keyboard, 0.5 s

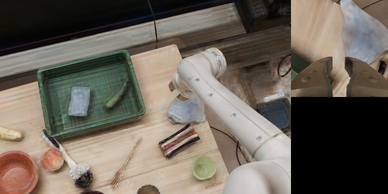R 108 1120 530, -19 96 19, 68 27 -69, 45. Camera 1226, 0 91 41, 100 0 0

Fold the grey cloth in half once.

> d33 f32 w25 k1 e13 l5 x1
